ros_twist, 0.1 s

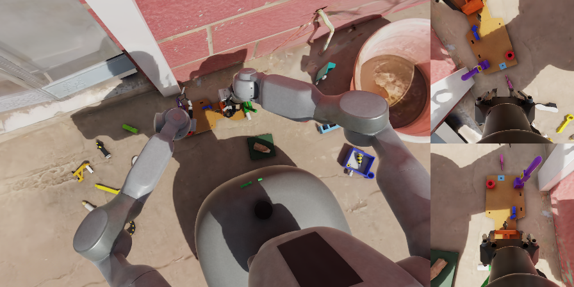R 505 6 34, 1 27 -96, 100 -2 0, 60. L 505 246 92, 21 22 -95, -92 37 -12, 29. Camera 312 99 1142, 5 -2 -100, -32 -95 0

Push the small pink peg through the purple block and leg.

right_twist: {linear: {x: 0.000, y: 0.000, z: 0.000}, angular: {x: 0.00, y: 0.00, z: 0.00}}
right_gripper: {position: 0.019}
left_twist: {linear: {x: -0.019, y: 0.035, z: -0.014}, angular: {x: -0.16, y: 0.22, z: 0.58}}
left_gripper: {position: 0.030}
